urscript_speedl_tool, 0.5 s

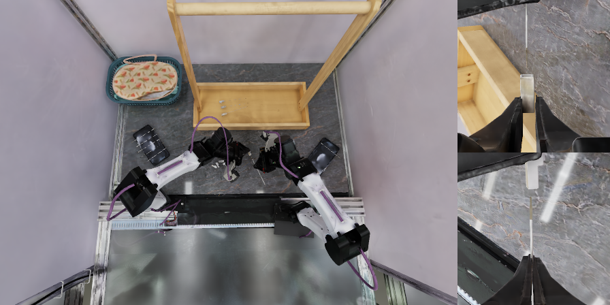R 122 869 137, -59 76 26, 79 49 36, 0. L 81 870 194, 84 53 -14, -54 79 -28, 8. Camera 1004, 0 98 21, 100 0 0

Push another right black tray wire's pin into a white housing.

speedl(in_tool([0.001, 0.003, -0.001, 0.00, 0.01, -0.01]), a=5) # right
rq_move(255) # right
speedl(in_tool([0.010, 0.000, 0.006, -0.01, 0.03, 0.02]), a=5) # left
rq_move(255) # left
